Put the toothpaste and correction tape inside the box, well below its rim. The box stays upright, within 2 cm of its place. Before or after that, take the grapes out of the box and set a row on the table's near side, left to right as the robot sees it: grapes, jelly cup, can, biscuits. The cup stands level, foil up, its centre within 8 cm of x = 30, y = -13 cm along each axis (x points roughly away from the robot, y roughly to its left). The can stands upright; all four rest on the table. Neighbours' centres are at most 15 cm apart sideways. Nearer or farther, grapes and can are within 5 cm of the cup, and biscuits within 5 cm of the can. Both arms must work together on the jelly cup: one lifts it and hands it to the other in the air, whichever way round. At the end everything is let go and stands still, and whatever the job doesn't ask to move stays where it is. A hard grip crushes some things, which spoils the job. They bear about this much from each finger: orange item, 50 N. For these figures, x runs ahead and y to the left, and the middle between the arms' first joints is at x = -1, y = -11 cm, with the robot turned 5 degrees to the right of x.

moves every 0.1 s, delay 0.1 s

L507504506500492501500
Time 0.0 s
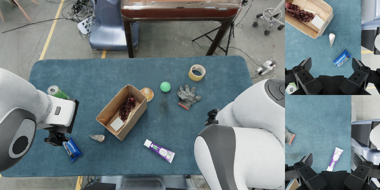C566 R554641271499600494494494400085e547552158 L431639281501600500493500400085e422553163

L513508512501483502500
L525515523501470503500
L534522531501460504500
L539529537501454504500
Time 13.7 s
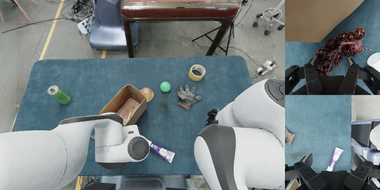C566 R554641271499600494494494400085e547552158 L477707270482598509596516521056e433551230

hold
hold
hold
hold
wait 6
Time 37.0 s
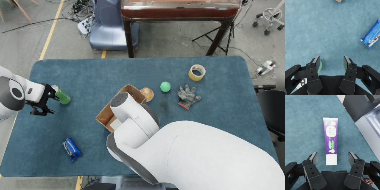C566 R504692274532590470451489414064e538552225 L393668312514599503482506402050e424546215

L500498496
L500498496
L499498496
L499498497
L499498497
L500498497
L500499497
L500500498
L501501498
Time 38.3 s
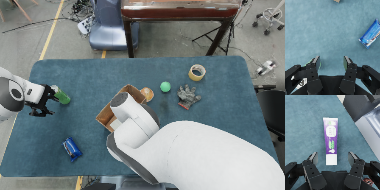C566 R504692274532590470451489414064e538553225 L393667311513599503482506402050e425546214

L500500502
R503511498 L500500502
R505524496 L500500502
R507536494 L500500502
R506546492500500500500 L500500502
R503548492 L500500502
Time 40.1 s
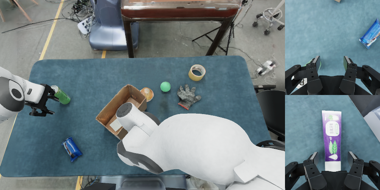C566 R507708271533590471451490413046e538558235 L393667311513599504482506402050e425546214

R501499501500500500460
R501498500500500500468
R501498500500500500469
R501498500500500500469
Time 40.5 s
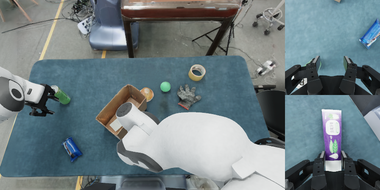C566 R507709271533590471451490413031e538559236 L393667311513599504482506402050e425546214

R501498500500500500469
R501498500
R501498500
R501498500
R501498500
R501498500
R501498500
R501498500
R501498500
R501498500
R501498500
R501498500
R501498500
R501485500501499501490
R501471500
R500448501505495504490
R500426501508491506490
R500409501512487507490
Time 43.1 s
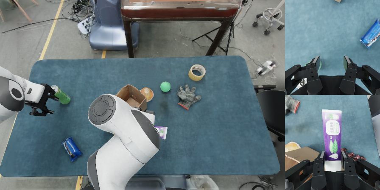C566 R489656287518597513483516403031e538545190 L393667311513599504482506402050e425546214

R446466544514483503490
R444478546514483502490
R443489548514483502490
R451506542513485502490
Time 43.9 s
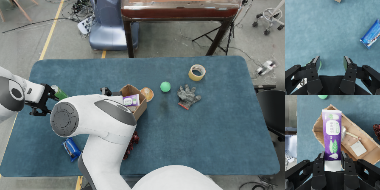C566 R463652309507589545510544411030e536547206 L393667311513599504482506402050e425546214

R496506502502498500490
R498498500
R499494500
R499494500
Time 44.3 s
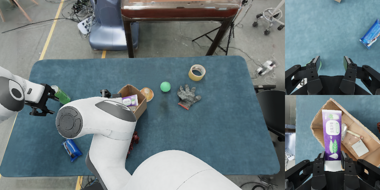C566 R462655310506589545511545411030e536548210 L393667311513599504482506402050e425546214

R500495499
R500496499
R502497499
R502497500
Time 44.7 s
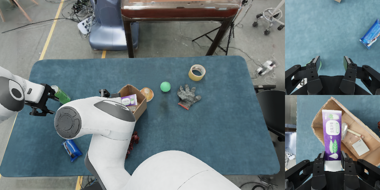C566 R462655310506589546512545411030e536548210 L393667311513599504482506402050e425546214

R503497500
R503497499
R502497499
R502498499
R502498499
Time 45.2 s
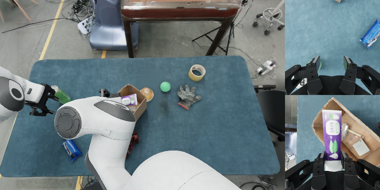C566 R462654310506588546512545412030e536548210 L393667311513599504482506402050e425546214

R502499498
R502500498
R502501498
R502502498
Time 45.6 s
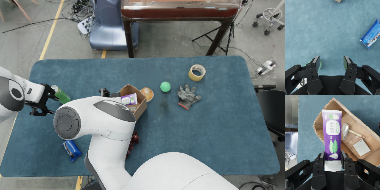C566 R462654310506588547512546412030e536548209 L393667311513599504482506402050e425546214

R501502498
hold
hold
hold
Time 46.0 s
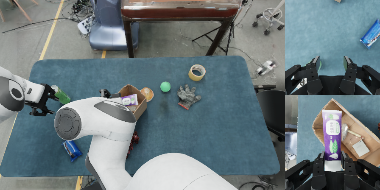C566 R462654310506588546512546412030e536548209 L393667311513599504482506402050e425546214

hold
R500509503501502501490
R500518505502504501490
R501531506501503501490
R500542506
R497551507497501502490
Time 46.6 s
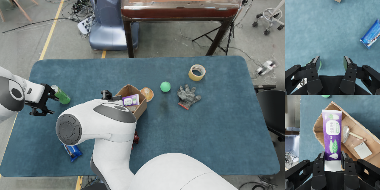C566 R464656310509586550510549414030e536548210 L393667311513599504482506402050e425546214

R495555508496500503490
R493557508496500503490
R493559508495500503490
R493559508495500503490
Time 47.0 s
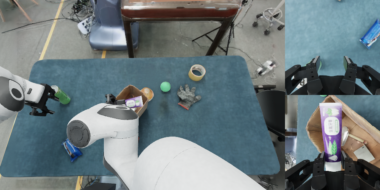C566 R466666311509585552511551415030e536550217 L393667311513599504482506402050e425546214

R492558507494501504490
R494562505494502504490
R495563503493502504490
R494557499493503504490
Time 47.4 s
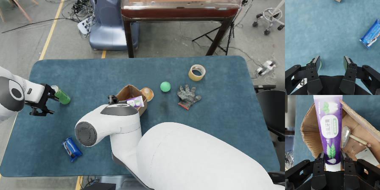C566 R466674314509584554513553416030e535553225 L393667311513599504482506402050e425546214

R494557496492504504490
R494557494492504504490
R495558492491505504490
R494558492491505505490
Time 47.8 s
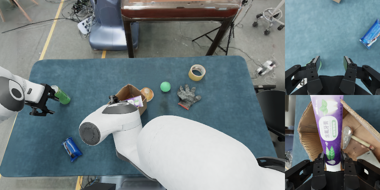C566 R467678316508583555516554417030e534555229 L393667311513599504482506402050e425546214

R494559491490506505490
R493560490490506505490
R493559490490506505490
R492559489491506506490
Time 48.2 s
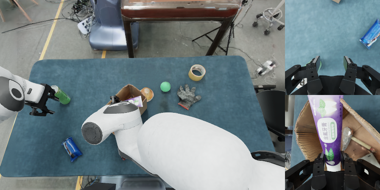C566 R468682317509583555515553417031e534557231 L393667311513599504482506402050e425546214

R490557489491505506490
R489553488491505505490
R488547488491504505490
R487542488492504505490
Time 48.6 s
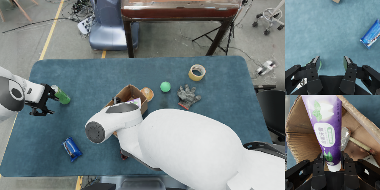C566 R469686317509584553514552416031e534558234 L393667311513599504482506402050e425546214

R487536490493503505490
R487532492494503504490
R488529494495502504490
R489527494495502504490
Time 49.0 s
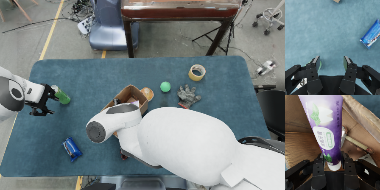C566 R468689316509585551512550414031e533560236 L393667311513599504482506402050e425546214

R490526493495502504516
R491526493495502503516
R491525493495502503516
R492524494496501502510
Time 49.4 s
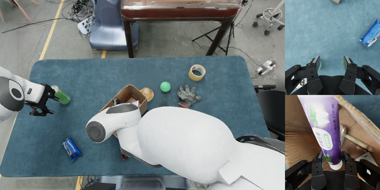C566 R467692315508586550509549413047e533561238 L393667311513599504482506402050e425546214

R496517499
R499508504
R500500506
R501495505
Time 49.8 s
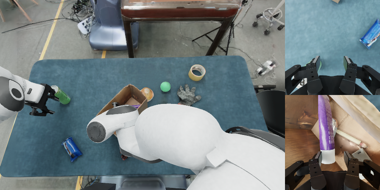C566 R465698314507588547508546412047e531564241 L393667311513599504482506402050e425546214

R501494502
R501495499
R502497498
R502497498
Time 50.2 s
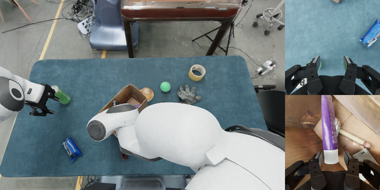C566 R465697315507588548508547412047e531564241 L393667311513599504482506402050e425546214

R502497497
R502497497
R502497497
R503497498
R503497498
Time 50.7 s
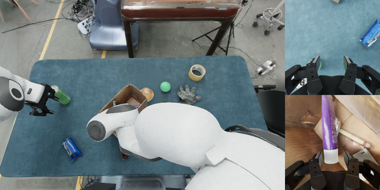C566 R465697315507588548509547412047e531564241 L393667311513599504482506402050e425546214

R503497498
R503497498
R502498499
hold
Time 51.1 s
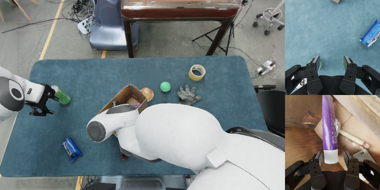C566 R465696315507587548509547412047e532563240 L393667311513599504482506402050e425546214

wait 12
R499502499
hold
hold
R500490500
R501478500
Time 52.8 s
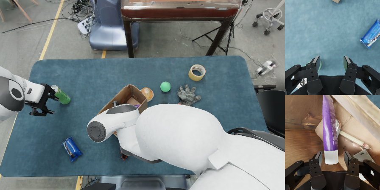C566 R466696314507587548509547412047e532563240 L393667311513599504482506402050e425546214

R502462502 L513499504499496501500
R504448504 L526498509499492501500
R507436503 L548495517498486501500
R510429501503499499500 L566493524497481501500
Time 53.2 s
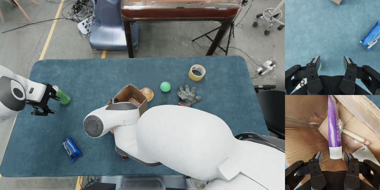C566 R464686316506589545508545411047e534559234 L397667312513599503487505401050e426546214

R518427497499500504500 L577491530497478502500
R525428494496502509500 L581490533498477502500
R536441491493503514500 L580490534498476502500
R535461492496502511500 L554493526499482501500
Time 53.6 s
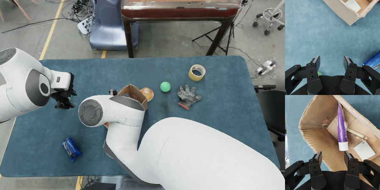C566 R466668316500592540503540408047e537552223 L418665319511599502505501400050e429546214

R538475489496503510500 L554495528499482500500
R530486487497502508500 L534499522499487499500
R532487485495502510500 L546500527498484498500
R529487488496502509500 L538502523498488497500
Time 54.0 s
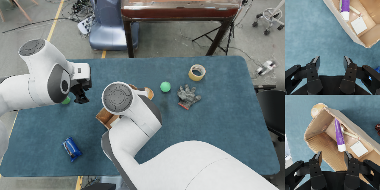C566 R476661313488594532495531405047e539547208 L432662324505600503522502402050e430546215

R539483488494503512500 L554501529498484496500
R531484490496503509500 L543502524498488495500
R541482484492503513500 L556501528498484496500
R549480478487504517500 L566499531497481496500
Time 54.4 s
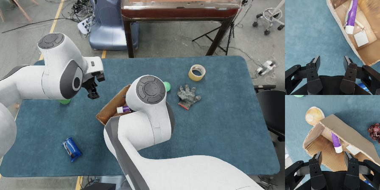C566 R485658312478594526488524404047e540546202 L442661328504600503532502405050e428547219

R562477473483505521500 L580498536497478496500
R571474473481506523500 L590497539497476495500
R573474472479506525500 L592498541497475495500
R572475472478506525500 L589501541496474495500
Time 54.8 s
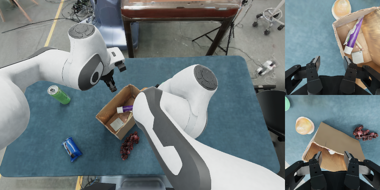C566 R504654306459591510479502402047e544545195 L462658335502600504550502414050e425550228

R571477473477505525500 L586510541496472496500
R569477476477505525500 L584518540495470497500
R568477480476504525500 L577538535495465497514
R569480484474503524500 L571555530495462498514
